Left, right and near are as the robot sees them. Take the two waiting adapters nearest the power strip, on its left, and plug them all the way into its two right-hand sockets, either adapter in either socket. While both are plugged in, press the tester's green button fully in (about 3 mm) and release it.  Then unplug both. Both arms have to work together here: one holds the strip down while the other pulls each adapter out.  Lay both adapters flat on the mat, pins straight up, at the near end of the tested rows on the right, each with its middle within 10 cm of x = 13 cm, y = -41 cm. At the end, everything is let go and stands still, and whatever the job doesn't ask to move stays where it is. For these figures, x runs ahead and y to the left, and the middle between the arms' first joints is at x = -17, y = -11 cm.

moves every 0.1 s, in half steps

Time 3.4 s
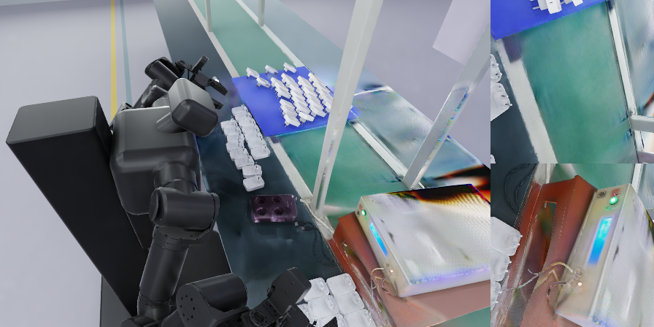C544 R543684325563559551563500422108e445698312 L481687538581558490488499401108e380691496

R503502503e502500501
R512508510498494499500e504502499
R522516519494488498500e508502500
R535522531493484496500e515504500
R543528544491480495500e518506501
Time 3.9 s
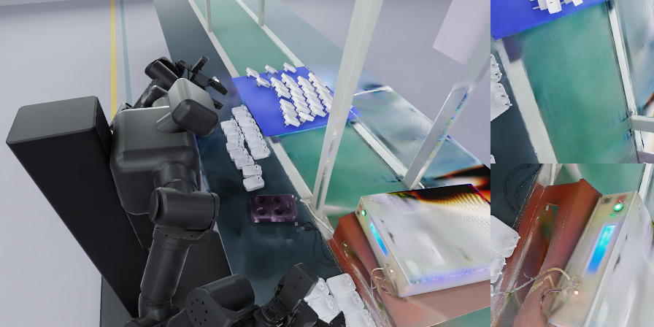C544 R548688329560560553569495428108e447698312 L481687538581558490488499401108e380691496

R549536560490474493500e523506500
R553540576488470490500e525506501
R552544592490468491500e527506502
R552546609491466487500e529506500
R544550627494462486500e528506504
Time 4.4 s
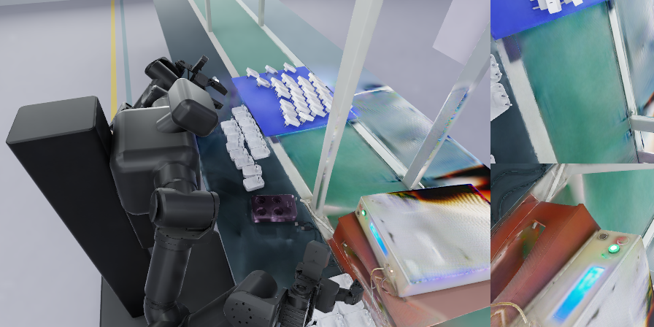C544 R562698351551560562585480451108e453699313 L481687538581558490488499401108e380691496

R529552642496460484500e528506504
R516550653499458483500e527506506
R499550660501458484500e527506506
R481546665505458483500e526506505
R460542665509458484500e522504504
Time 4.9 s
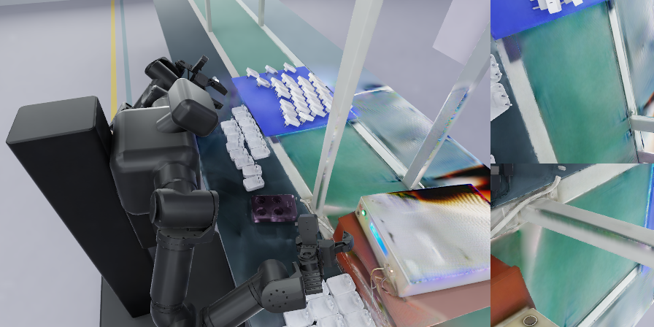C544 R563710391535552578592464483108e459701314 L481687538581558490488499401108e380691496

R443540658510462486500e519504506
R428534648512464489500e517504505
R417528634514464489500e515502504
R412524616515468492500e513502504
R413520598514474496500e510502503
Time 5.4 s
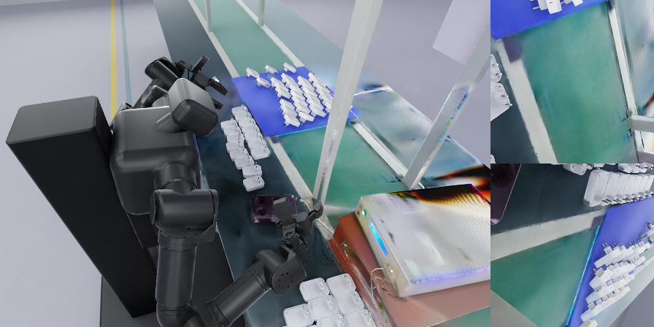C544 R547716423516539590589455504108e463702315 L481687538581558490488499401108e380691496

R419516578513478498500e508500502
R431510559511480497500e508500502
R446508541509486498500e506500502
R470504525504492499500e504500499
R487504509e502500501
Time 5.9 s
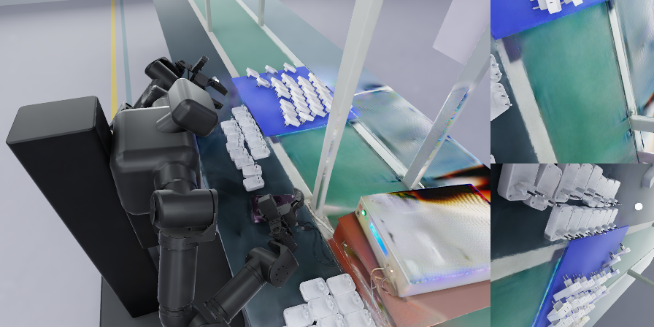C544 R531718436503531595587453513108e464702315 L481687538581558490488499401108e380691496

hold
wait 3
L504500499e501498504
L513500498503506503500e499490516
L527500493508512507500e500476535
L538502490512516510500e500464550
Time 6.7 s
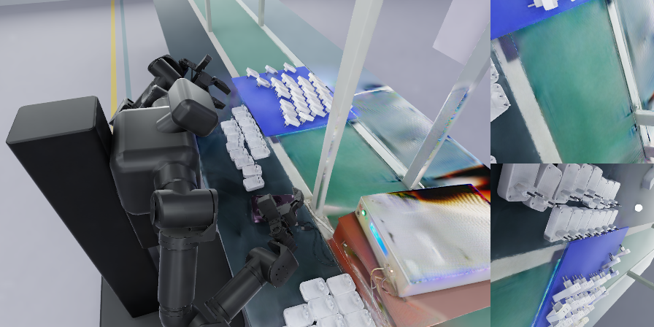C544 R531718437503531595587453513108e464702315 L485687538579560488483503401108e381688502

L549506483515522513500e504454564
L558510473517528513500e510444574
L566518461516532515500e518434580
L568530451515532519500e532426584
L569540441517536520500e544422586
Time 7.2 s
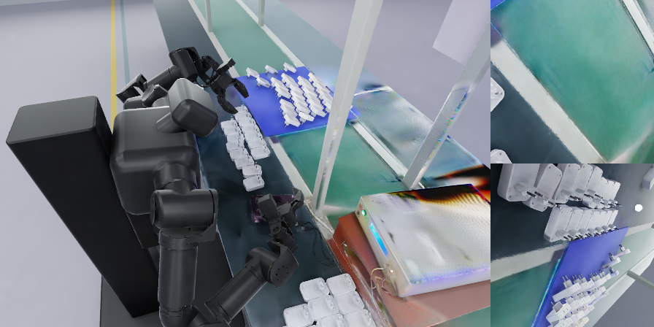C544 R531718437503531595587453513108e464702315 L500690530568571481460513409108e385674519

L564550429517538520500e557420581
L555564418514538523500e570420575
L545574409512538524500e584422568
L534580406510538522500e591426558
L520586404510538522500e597434545
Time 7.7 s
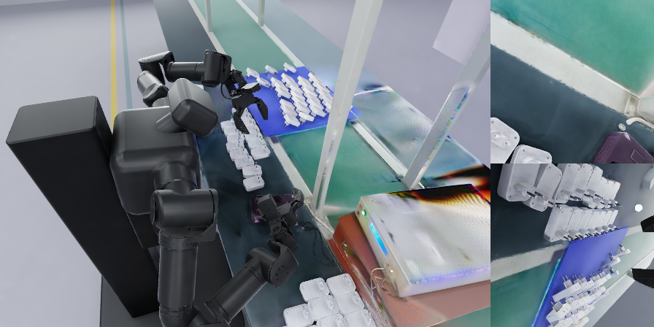C544 R531718437503531595587453513108e464702315 L515707507543585471427514433108e406652538

L507590406508534523500e604444535
L495588409506532523500e603452524
L485584416506530521500e600464515
L478576425506526516500e590472505
L476564439504520514500e577476500
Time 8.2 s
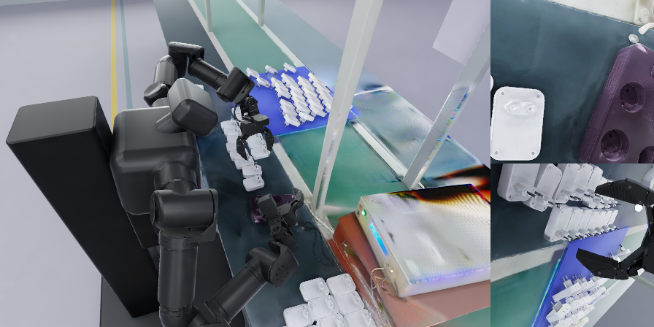C544 R531718437503531595587453513108e464702315 L513727485520592468411504455108e430642544

L478550454505516512500e566484496
L481538465504512509500e549492496
L485524479500506506500e528496498
L494512492e511498499
hold
